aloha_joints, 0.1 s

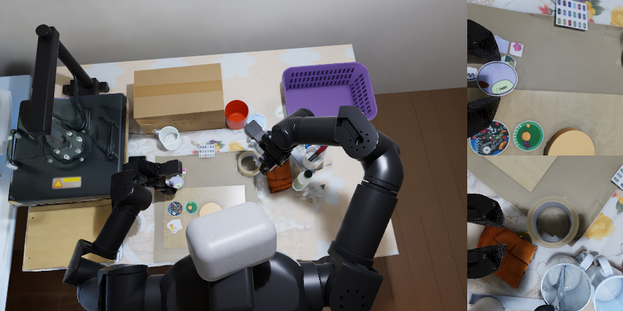R joints -116 -26 143 -102 -138 39 -22, 382 -163 105, 0 0 -100, 59 -81 0, 24. L joints -8 39 -24 -110 -33 33 -83, 373 203 36, 0 -34 -94, -100 -1 0, 51. Camera 77 -13 1296, 29 -2 -96, -9 -100 -1
[-0.145, 0.689, -0.416, -1.925, -0.579, 0.580, -1.455, 0.55, -2.033, -0.456, 2.491, -1.783, -2.400, 0.688, -0.377, 0.25]

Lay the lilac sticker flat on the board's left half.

[-0.022, 0.700, -0.390, -2.062, -0.605, 0.670, -1.427, 0.50, -2.033, -0.456, 2.491, -1.783, -2.400, 0.688, -0.377, 0.25]
